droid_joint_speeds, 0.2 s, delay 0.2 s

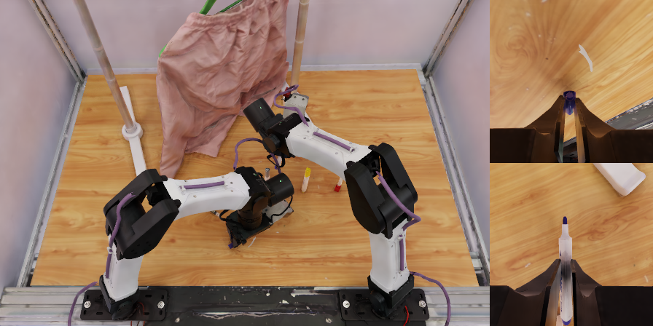R joints 38 114 86 -36 34 50, 400 -88 85, 62 -22 -75, -34 -94 0, 12. L joints -59 113 76 -55 1 0, 154 38 26, -5 3 -100, -86 -52 3, 11. Camera -171 -9 979, 50 3 -86, 0 -100 -3

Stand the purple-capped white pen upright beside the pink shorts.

[0.01, -0.62, -0.53, 0.32, -0.06, -0.45, 1.00, 0.05, -0.44, -0.35, 0.23, -0.06, -0.24, 1.00]
